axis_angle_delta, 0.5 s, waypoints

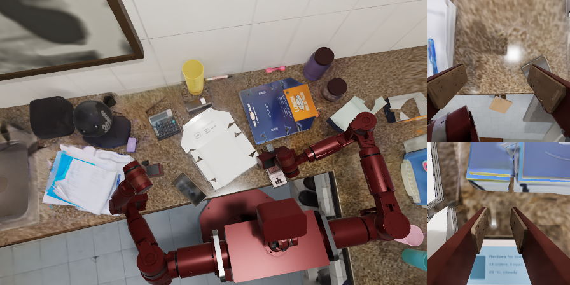R 377 -133 18, 50 10 -86, 19 -98 0, 26. L 338 417 134, 1 -1 -100, 0 -100 1, 74. Camera 164 163 1345, 22 -4 -98, -17 -99 0

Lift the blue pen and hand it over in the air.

right position: 0.0 0.0 -0.3; rotation: -0.04 0.41 0.91 0.3; gripper: 2.6
left rotation: 0.54 0.78 -0.32 0.1
